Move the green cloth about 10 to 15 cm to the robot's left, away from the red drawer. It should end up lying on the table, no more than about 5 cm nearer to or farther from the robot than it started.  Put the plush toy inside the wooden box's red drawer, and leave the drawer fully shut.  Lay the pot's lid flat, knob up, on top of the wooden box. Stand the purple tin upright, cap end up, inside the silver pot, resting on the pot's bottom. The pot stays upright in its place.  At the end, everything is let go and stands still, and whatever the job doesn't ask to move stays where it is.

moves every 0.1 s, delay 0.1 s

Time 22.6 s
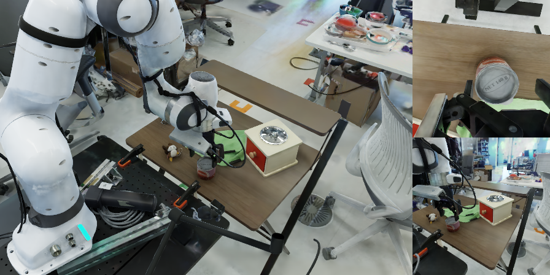C542 R499720459500600500417500556089e454560418

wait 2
R504504499501499500500
R509510497
R509515497
R508520497
R506519499
R506516502
R506511503
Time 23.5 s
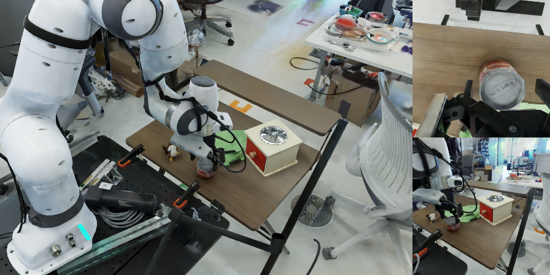C542 R499724458500600500417500556089e456562418

R507507503
R507505503
R507504503
R506505503500498501460
R505505502500498501460
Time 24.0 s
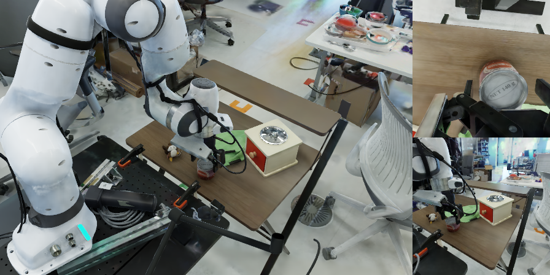C542 R500725459500600500417500556085e457563419

R503504501500498501460
R501503500500499501460
R499501501500500501460
R497501500500500501460
R497501500499500501460
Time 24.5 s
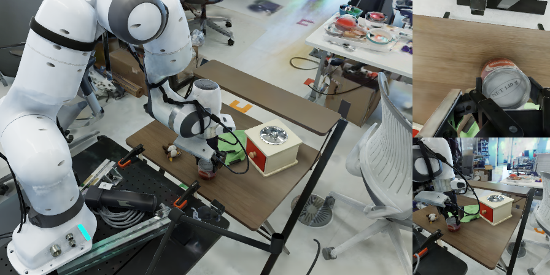C542 R502726459500600501416500555065e458564419

R497501500499500501460
R497501500
R497501500
R497501500
R497501500
R497489500
R497477500
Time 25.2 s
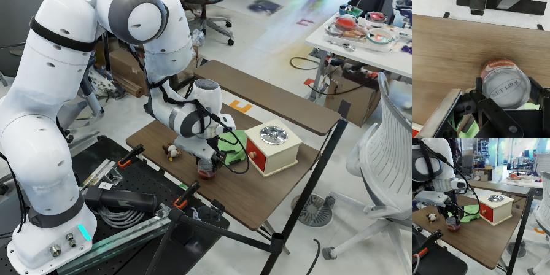C542 R501726459500600500416500555065e457563419

R492460510
R490443519
R486445530
R482454537501503499490
R478467541501503499490
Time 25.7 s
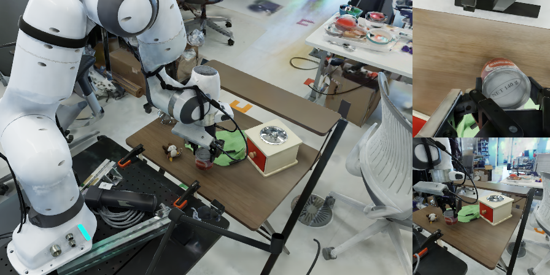C542 R498715467498600499415499552065e453559418

R482479530501504499490
R484486531501504499490
R485489532501504499490
R484490538501504499490
R488491533501504499490
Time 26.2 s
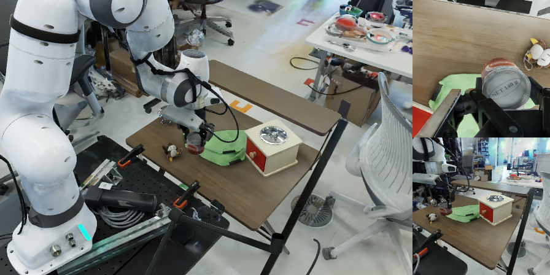C542 R490712479499600500415499552065e447558421

R487493535500504499490
R487495537500504499490
R486495542500504499490
R490496535501504499490
R489496536501503499490
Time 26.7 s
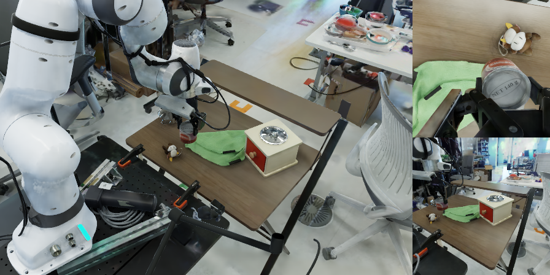C542 R483711493499600500415499552065e445559426

R489496538500503499490
R487495542500503499490
R490495536500503499490
R489495538501503499490
R488496539501504499490
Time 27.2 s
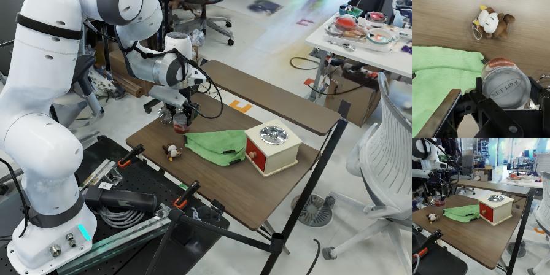C542 R477711505498600500415499552065e443563432

R487495543500504499490
R490495535500503499490
R489495538500503499490
R489495540501503499490
R487495545501503499490
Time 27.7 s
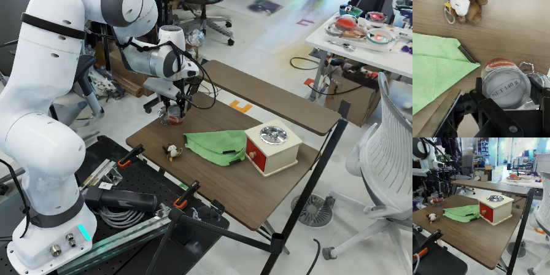C542 R470711518498600499415499552065e441567438

R490495537501503498490
R490496536500503498490
R492496533500503498490
R494495532500503498490
R496495529500503498490
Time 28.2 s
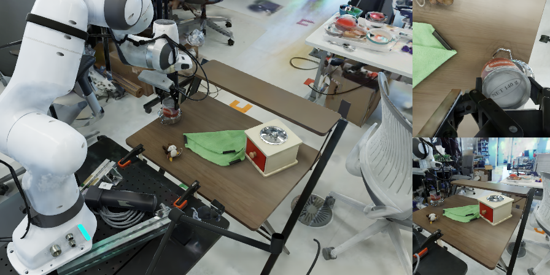C542 R464711530498600499415498553065e439571443

R498494525500503498490
R501494519501503498490
R502497515501503498490
R503499511501503498490
R503501510500503498490
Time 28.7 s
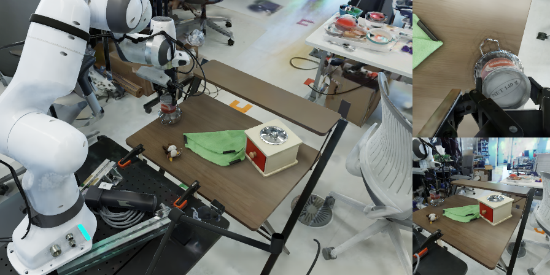C542 R462712535498600500415498553065e438575446

R503502510500503498490
R502502510500503498490
R503501510501502498490
R503498509501502498490
R504495508501502498490
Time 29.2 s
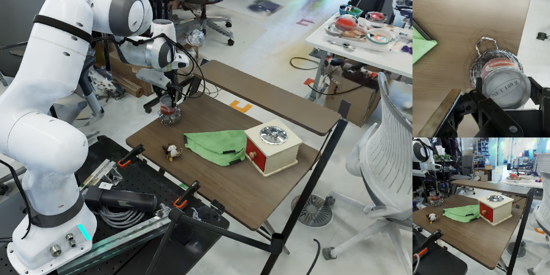C542 R461716537497600499415498553065e438577448

R505493507501502497490
R505492506501502497490
R505491506501502497490
R505492505501502497490
R505492504501502498490
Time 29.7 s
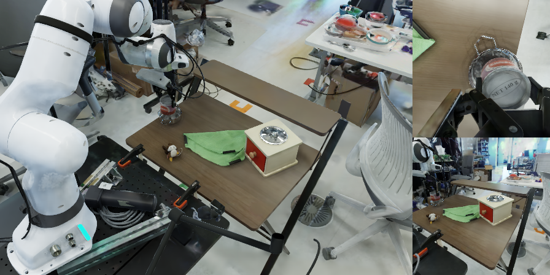C542 R461715538498600500416498554065e438578448

R504494502
R503496500
R502497498
R500497498
R499497498
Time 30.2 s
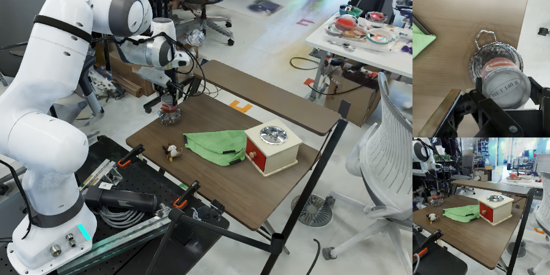C542 R463715539499600500416499555065e438578448

R499497498
R499498497
R499499497
R499500496
R499500496
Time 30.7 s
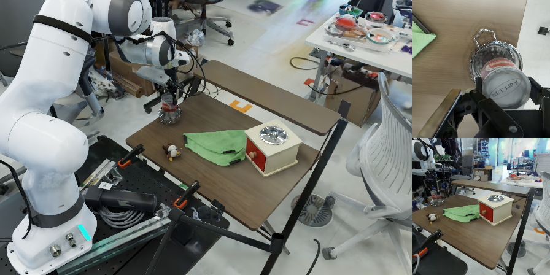C542 R463714539499600501416499555065e438577448

R499500497
R499500498
hold
hold
hold
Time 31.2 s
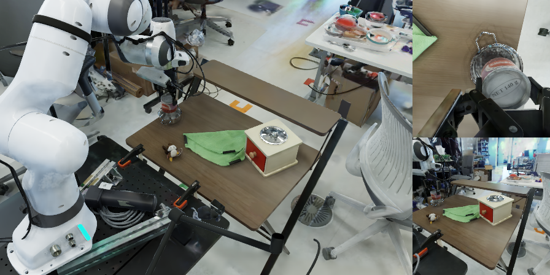C542 R462714538499600500416499555065e438577448

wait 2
R501503502
R501506503
R502507504
R502510504
R502513505
R502514506
R502516506
R502518507
R502517508
R502518510
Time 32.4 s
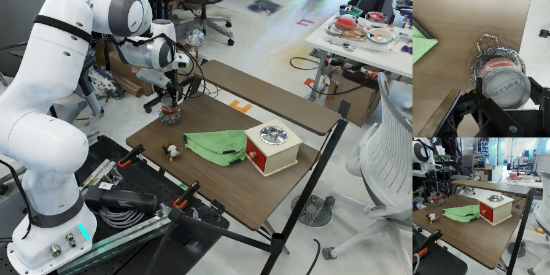C542 R462716537499600499416500555065e438578448

R503518511
R503518512
R504518514
R504519514
R504518515
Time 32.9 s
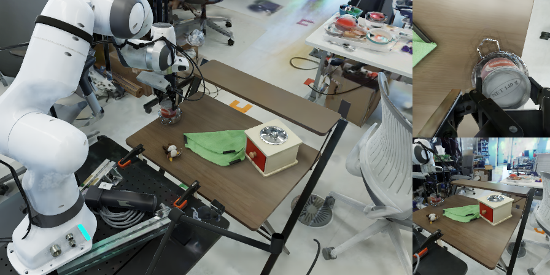C542 R462719536498600498416500555065e438579449

R504519515
R504520515
R504519514
R504519514
R504519514
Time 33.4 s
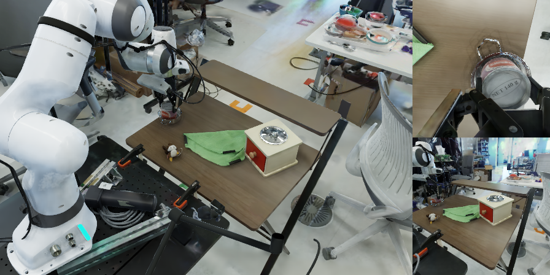C542 R462722536498600498417500555065e439582450

R504518514
R504519514
R504520514
R504519514
R504519514
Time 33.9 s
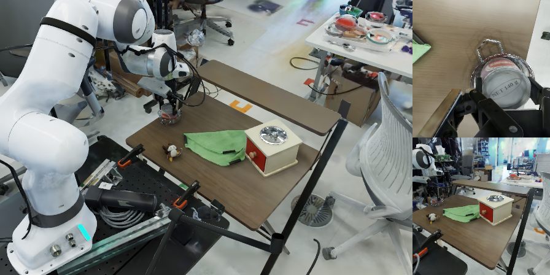C542 R462725536498600498417499555065e439583451

R504522514
R504523513
R503523512
R503523511
R500500500500500500490
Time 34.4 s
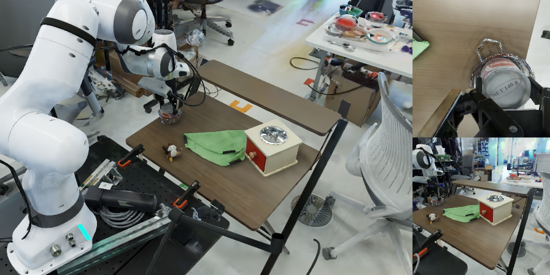C542 R462725537498600498416499555065e439584451

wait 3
R500500500500500500520
R500500500500500500520
R500500500500500500520
R500500500500500500512
hold
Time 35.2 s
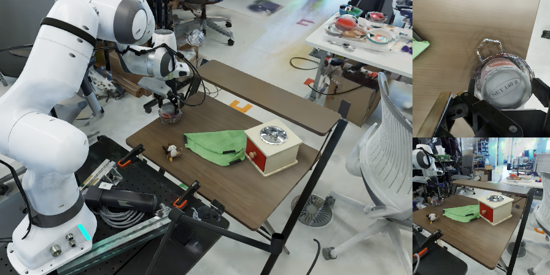C542 R462725537498600498416499555085e439583451

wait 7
R500489500
R500478500
R505461496
R509448491500501500500
R519459481500503500490
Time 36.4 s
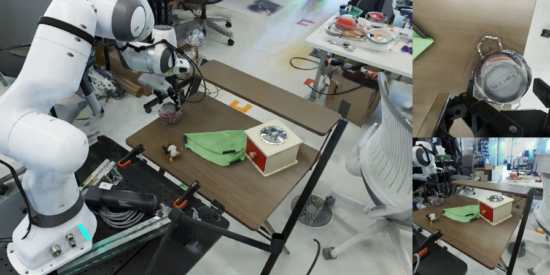C542 R464718538499600499417500555084e439580449

R528475473500504501490
R534492466499505501492
R525502473499503502500
R525507476500503502491
R526507479502502502492
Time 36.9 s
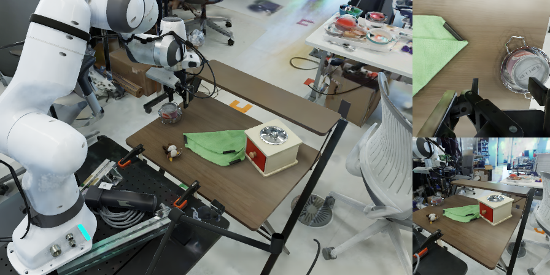C542 R475711527500600497420502561071e441573443

R530507478503503502494
R524505485503502502500
R526504484504502501492
R528504484504502501492
R531505480504502501494
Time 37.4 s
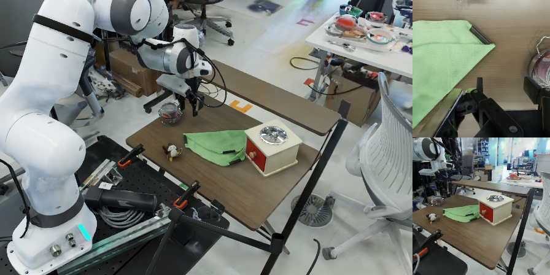C542 R486713519500600496424503564057e445573440

R524504486504501501500
R526507485504501501491
R527510485504502501492
R531513482504502501494
R525511488504501501500
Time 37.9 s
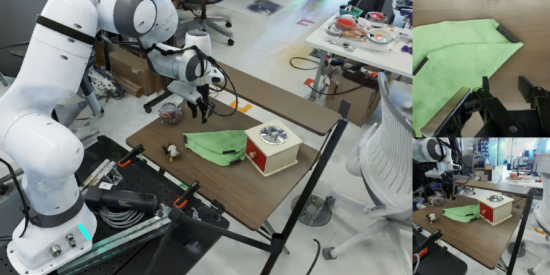C542 R497715510500600496426503568049e449573438

R524515490504500501500
R521518493504500501500
R520520495504499501500
R519521497504499501500
R517520499504499500500
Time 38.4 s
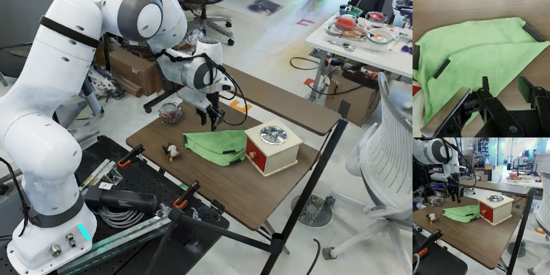C542 R504718502500600496428503569048e453573436

R515518502504499500500
R513517505504499500500
R512516506504499501500
R512515507504498501500
R513515507504498500500
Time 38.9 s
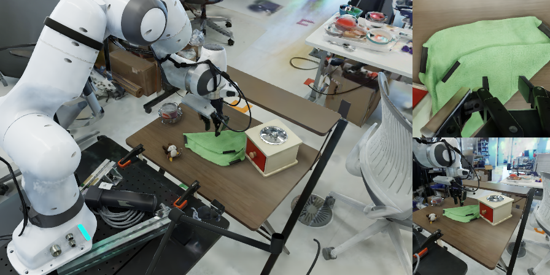C542 R507721500500600496428503569048e455575435

R513515508504498500500
R511514509504499500500
R510513510504499500500
R509511512504499500500
R508510512504498500500
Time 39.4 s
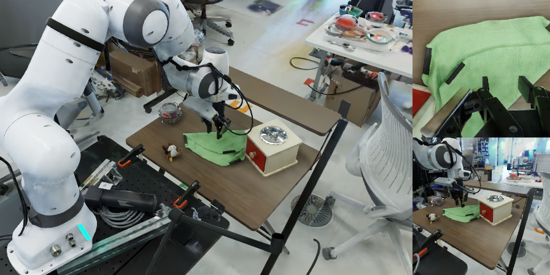C542 R509723498500600496428502569048e456576435

R508510512504498500500
R508510512504498500500
R507509511503499501500
R504507508
R502504506
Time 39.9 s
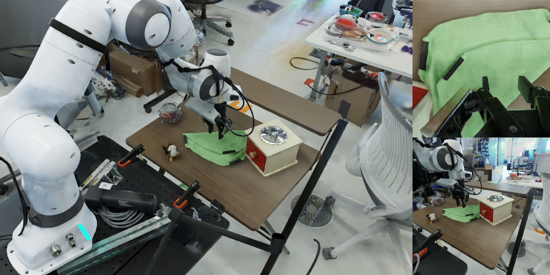C542 R510724500500600499427501569048e457578436

R500501504
R498499502
R498498500
R498497499
R498498498
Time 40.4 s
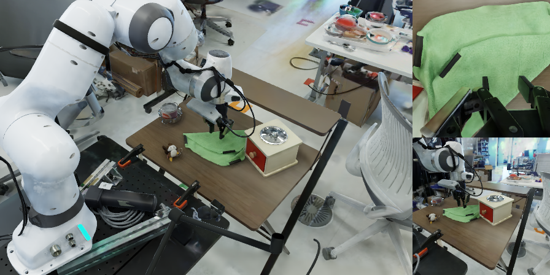C542 R511726502499600500427500568048e458579436

R499498498
R499498498
R499498498
R499498498
R498498498
R498498498
R498498498
R498498498
R498498498
R498498498
R498498498
R498498498
R499499498
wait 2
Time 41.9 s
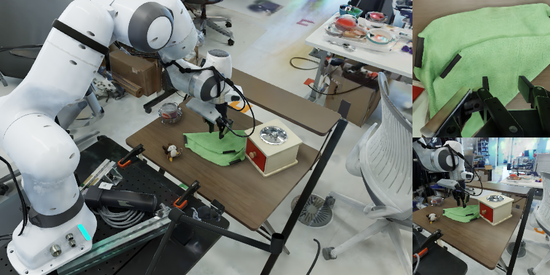C542 R511725501499600500427500568048e458579436

hold
R500508500
R500516499
R500520500
R501523501
R503523503
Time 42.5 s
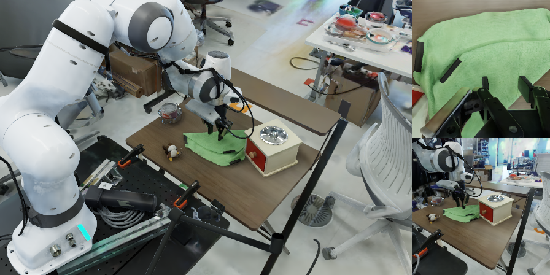C542 R509727500498600499427500568048e458580436

R505523505
R507522506
R508522507
R509519508
R510515509
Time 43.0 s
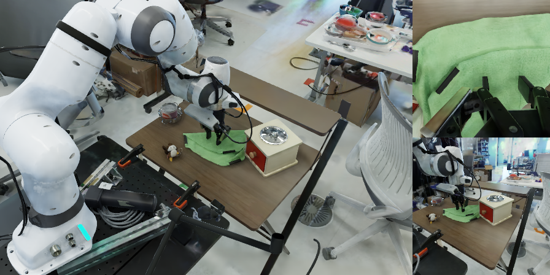C542 R508731499498600498427499568048e459582437

R510512509
R510511509
R502510513502498498500
R495510517502496498500
R481510523501493498500
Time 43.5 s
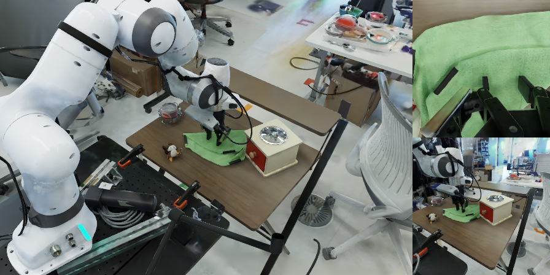C542 R508732499498600499427499568048e459583438

R471509529501490498500
R464508533500487498500
R464508533500487498500
R475508524500489498500
R482508520500491498500
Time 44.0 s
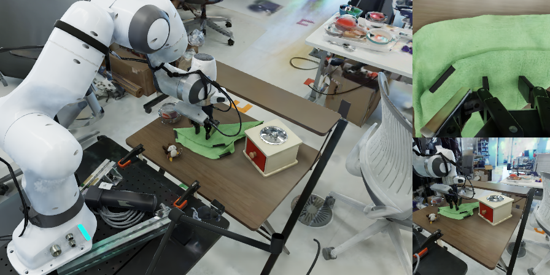C542 R495732510498600499419499559048e454583442

R488508517500492498500
R489508516500492498500
R490508516500492498500
R493508514500493498500
R495508513500494498500
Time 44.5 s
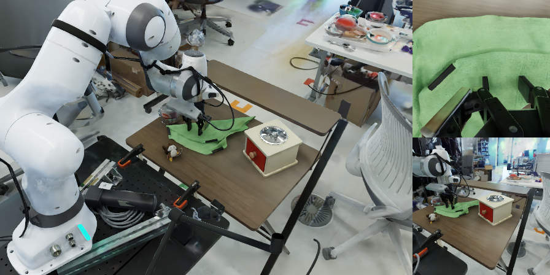C542 R489732514498600499416499553048e451583444

R497508511500495498500
R497508511500495499500
R496508511500495499500
R496508511500495499500
R496508511499495498500
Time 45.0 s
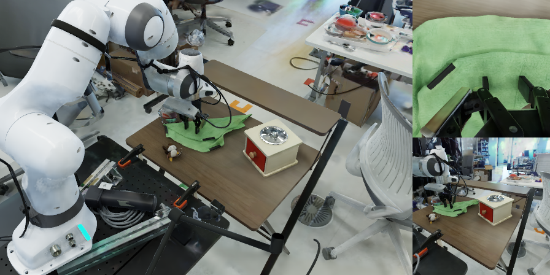C542 R486732517498600500414499551048e450584445

R498508509499496498500
R500508507499496498500
R502508505499497498500
R503508504499497498500
R504508504
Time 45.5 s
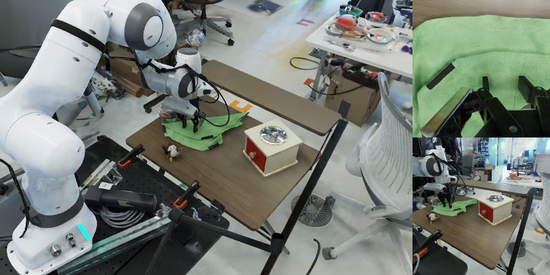C542 R485733518498600500413499549048e450584446

R504508504
R503508503
R502508502
R501507500
R501507499
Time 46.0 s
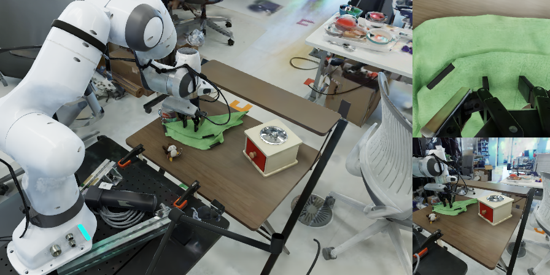C542 R485733519500600500412500547048e450584446

R501507499
R501507499
R501495499
R501483498
R507465491500504499500
R512448482502506497500
R519446470503510496500
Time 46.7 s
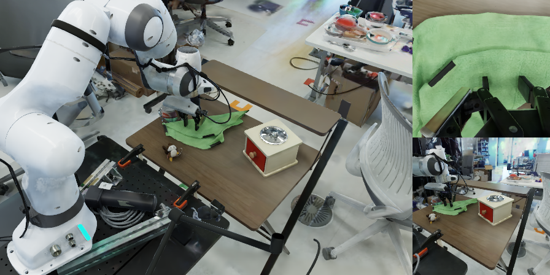C542 R488729521501600502412500547048e449582444

R522450458505513495500
R522459451506515494500
R513472459505512496500
R511478459506513496500
R513479460507514495500
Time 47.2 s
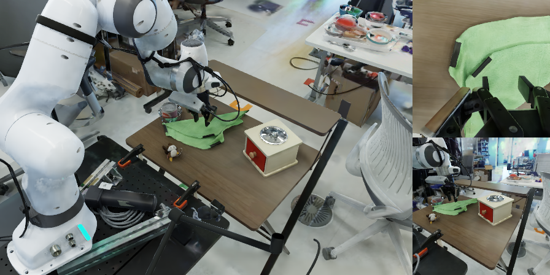C542 R498718510509599506419504558048e448572438

R518479457509516494500
R512481464507513495500
R513479463507513495500
R514478462508514495500
R518476458508515494500
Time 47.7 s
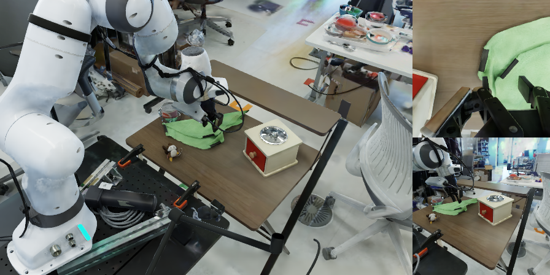C542 R506716500517598511427504568048e448568435

R511480466507512495500
R512480465507513495500
R513479465508514495500
R517478460509515494500
R511481467507512496500
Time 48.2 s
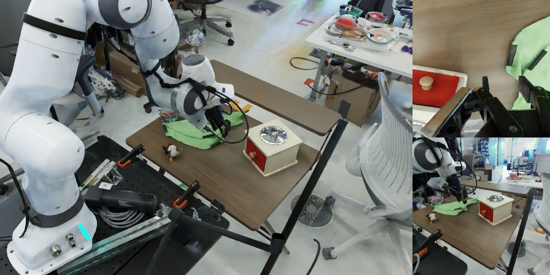C542 R516712488527595516438504578048e448565432

R513484466506512496500
R517486467507512497500
R523487464507512496500
R517488469506510497500
R518492471505508498500
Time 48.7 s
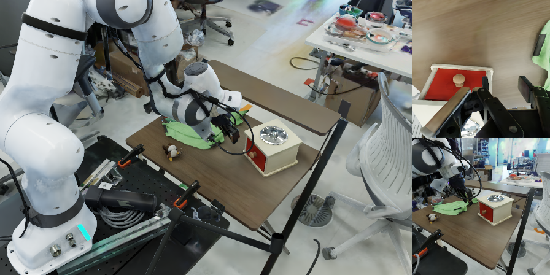C542 R525710477534592518447503585048e450565429

R516496476504507499500
R516498479504505499500
R514500482504504499500
R513501485503502499500
R508500491
